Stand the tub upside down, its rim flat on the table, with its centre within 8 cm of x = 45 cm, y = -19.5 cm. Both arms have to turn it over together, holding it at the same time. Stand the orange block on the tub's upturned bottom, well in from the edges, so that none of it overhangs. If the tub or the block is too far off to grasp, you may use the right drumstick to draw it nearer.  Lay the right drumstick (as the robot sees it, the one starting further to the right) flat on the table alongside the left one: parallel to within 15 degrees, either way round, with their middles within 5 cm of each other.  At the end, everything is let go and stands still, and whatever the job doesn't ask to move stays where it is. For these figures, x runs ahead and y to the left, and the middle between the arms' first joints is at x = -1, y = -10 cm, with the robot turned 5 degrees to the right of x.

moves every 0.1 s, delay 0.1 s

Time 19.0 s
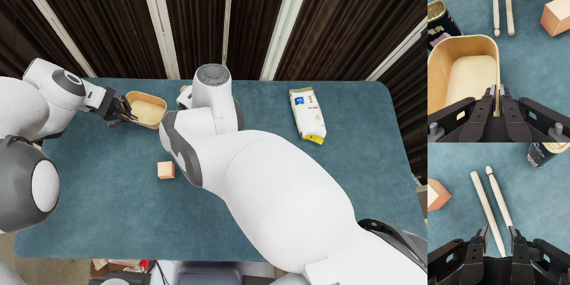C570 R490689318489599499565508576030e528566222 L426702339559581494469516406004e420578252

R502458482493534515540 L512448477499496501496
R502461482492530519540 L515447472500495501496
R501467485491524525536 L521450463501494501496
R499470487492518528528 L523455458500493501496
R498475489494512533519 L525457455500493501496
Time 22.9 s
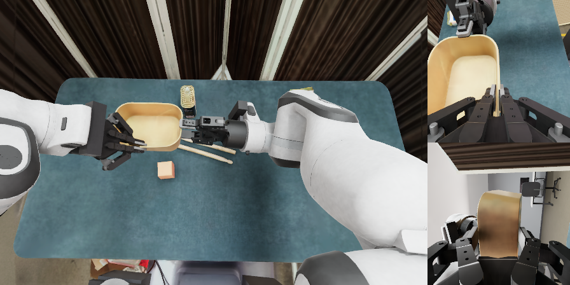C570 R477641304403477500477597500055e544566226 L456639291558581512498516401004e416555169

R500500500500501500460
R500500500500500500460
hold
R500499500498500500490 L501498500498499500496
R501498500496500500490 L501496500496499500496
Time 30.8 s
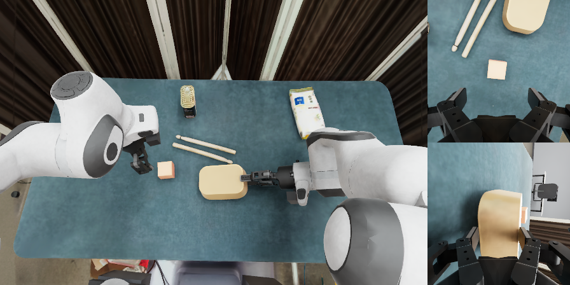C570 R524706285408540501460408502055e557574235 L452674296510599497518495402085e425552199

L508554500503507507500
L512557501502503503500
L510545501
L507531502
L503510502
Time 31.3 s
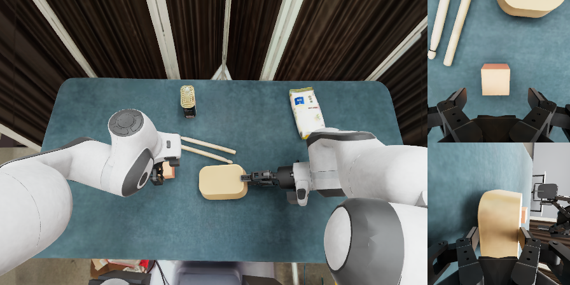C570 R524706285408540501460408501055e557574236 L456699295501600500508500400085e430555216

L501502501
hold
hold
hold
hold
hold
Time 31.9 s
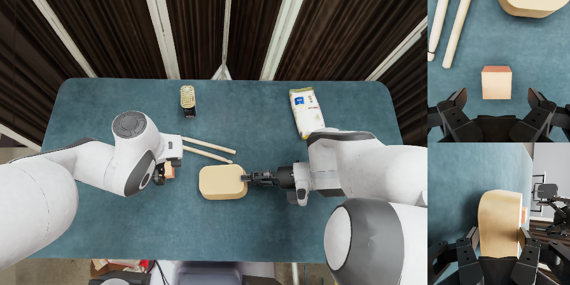C570 R524706285408540501460408501055e557574236 L457701295501600500508500400085e430556219

R501501500500500499517 L500506500
R501501500500500499517 L500513500
R501501500500500499517 L501525501500499501500
R499498499500500501511 L501532502
R503497500 L501524503
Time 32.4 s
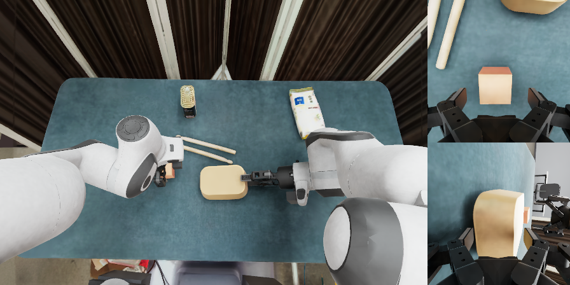C570 R524707285409541501459409501070e557574236 L457707294500600500509500400085e431558223

R508498500 L500514503
R517497500 L499504502500500500460
R522496499 L501502501500500500460
R529485500 L501502501500500500460
R532475499 L501501501500500500460
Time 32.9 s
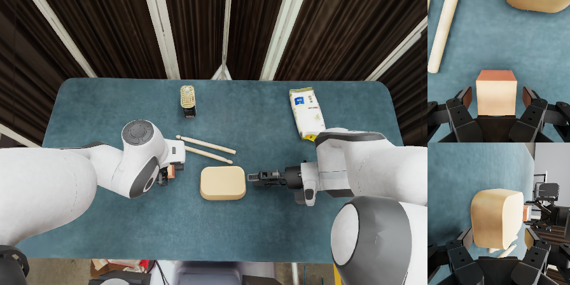C570 R532705285409541501459409501072e560573234 L457712295500600500509500400066e432561229

R536460499 L500502501500500500460
R537453498 L500502501500500500460
R528463498 L500502500500500500460
R518477498 L500501500500500500460
R505494499 L500501500500500500460
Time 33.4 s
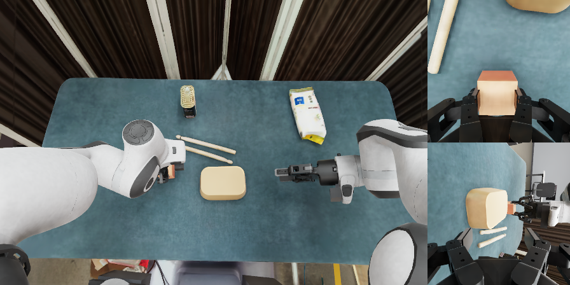C570 R549687285409541502459409501072e563566225 L457712295500600500509500400042e432561229

R500498500
hold
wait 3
L500486500
L500473500
L505453498
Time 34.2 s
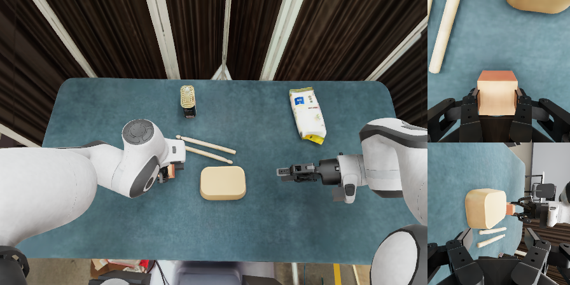C570 R549686285409540501460409501072e564566224 L457710296500600500509500400042e432560227

L510445494
L522453491500501500490
L530464490500502500490
L544480489499502499490
L551486488499503499490
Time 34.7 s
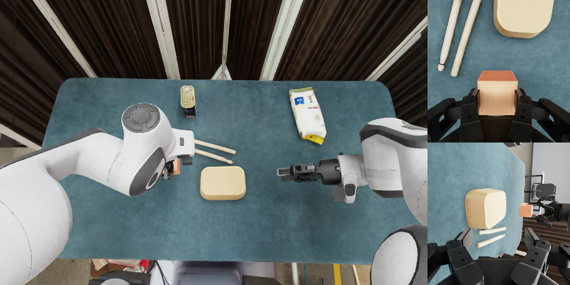C570 R549686285409540501460409501072e564566224 L467688293500600501507501400042e431554210

L559494486499503500490
L562499486500503500490
L558505488
L552508490500502500490
L538508493
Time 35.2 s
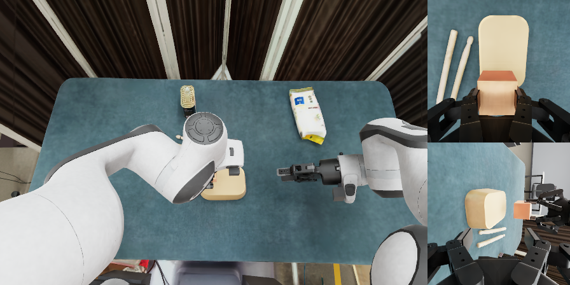C570 R549686285409541501459409501072e564566224 L498687286500600500502500400042e437555213

L530506495500502500490
L512501498
L503499499
L498498500
L498498500
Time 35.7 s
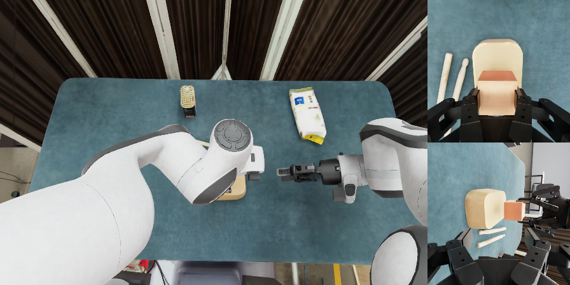C570 R549686285409541501460409501072e564566224 L508690285500600500500500400042e441558218

L499498499
L499498499
L499498499
L499498499
hold
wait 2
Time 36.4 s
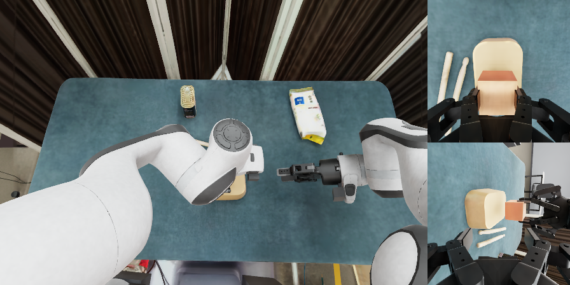C570 R549686285409541501460409501072e564566224 L507690285500600500500500400042e441558218

hold
L501505500
L501510500
L501519500
L501524501
L501518501
L501509502
L501501502500500500538
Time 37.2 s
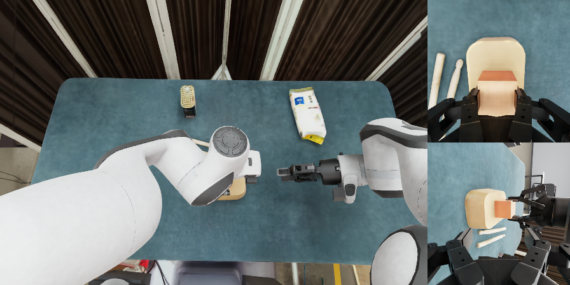C570 R549686285409540501460409501072e564566224 L507698284501600500499500400042e443560222

L501501501500500500538
L501501501500500501538
L501501501500500500529
L501501501500500500520
L500502501500500500511
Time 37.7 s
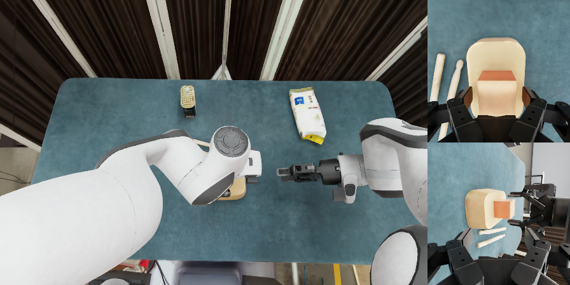C570 R549686285409541501460409501072e564566224 L508698284500600500499500400074e443560223

hold
hold
hold
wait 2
L499492500500500500505
L497483499500500500505
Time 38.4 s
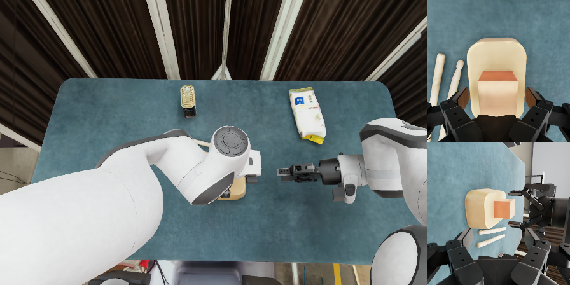C570 R549686285409541501459409501072e564566224 L508698284501600500499500400081e443560221

L492462497
L488448495
L481443493
L478448492
L481466493
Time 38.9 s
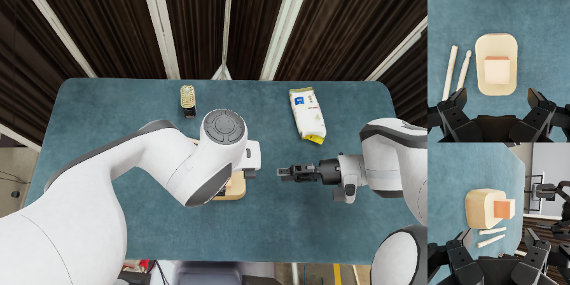C570 R549686285409541501459409501072e564566224 L502676283500600500499500400085e436554207

L487479495
L495494497
L498499499
hold
hold
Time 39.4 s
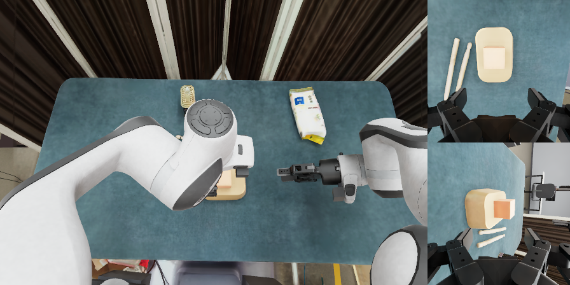C570 R549686285409541501459409501072e564566224 L498668282500600500499500400085e432552199

hold
hold
hold
hold
hold
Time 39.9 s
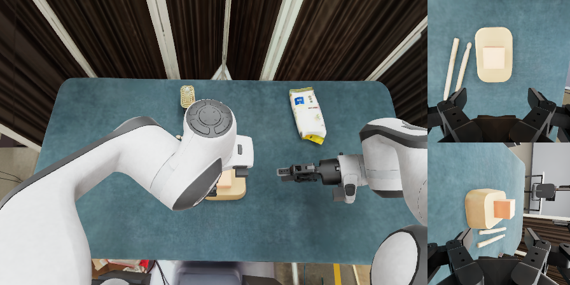C570 R549686285409541501459409501072e564566224 L498668282501600500499500400085e432552199

hold
hold
hold
hold
hold
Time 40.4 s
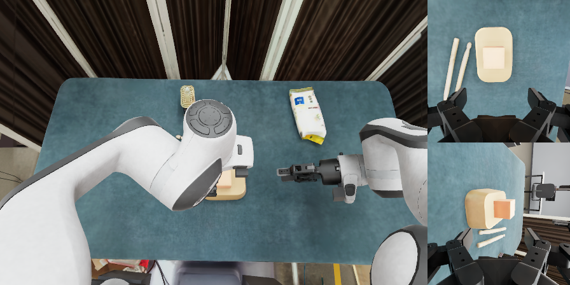C570 R549686285409541501459409501072e564566224 L498668282501600500499500400085e432552198

done
